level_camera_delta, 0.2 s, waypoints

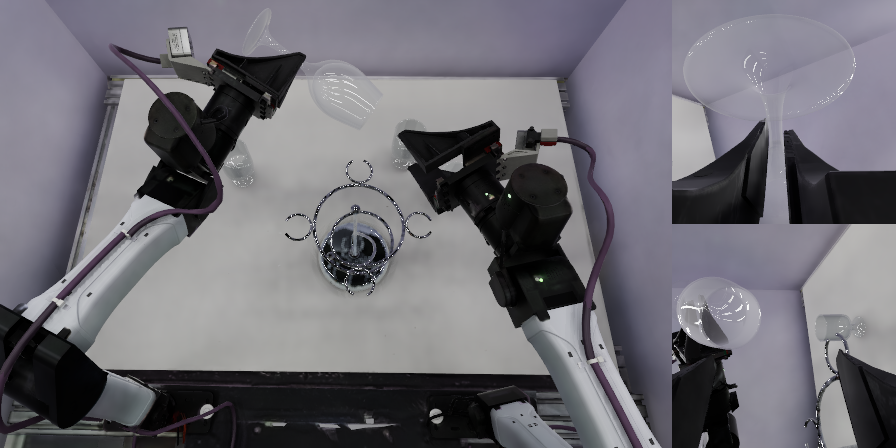R 112 525 303, -40 19 89, 30 95 -7, 86. L -67 463 419, 49 -18 85, 20 -93 -31, 10. Camera 850, -1 94 35, 100 1 0

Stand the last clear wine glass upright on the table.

R479455496506508520501 L489495478480486484490
